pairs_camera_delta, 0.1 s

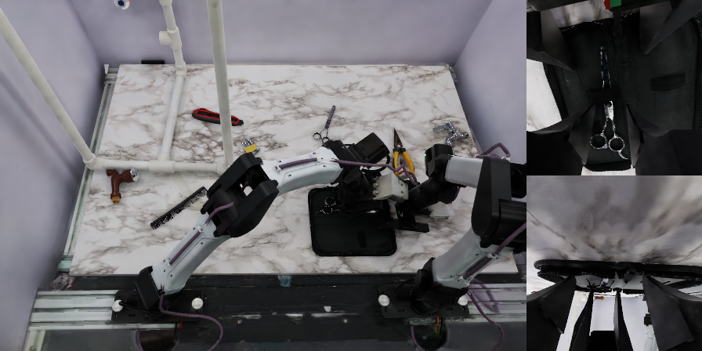R 308 97 1021, -40 45 80, 4 88 -47, 84. L 239 80 1007, 50 50 71, -14 85 -50, 39. Camera 942, 1 -50 -86

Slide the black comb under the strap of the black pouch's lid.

R: position x=+4 y=+8 z=+5 rotation rx=-1.4 ry=+1.8 rz=-1.0 | L: position x=-11 y=-12 z=-20 rotation rx=-0.1 ry=-2.5 rz=+0.2 grip=+1
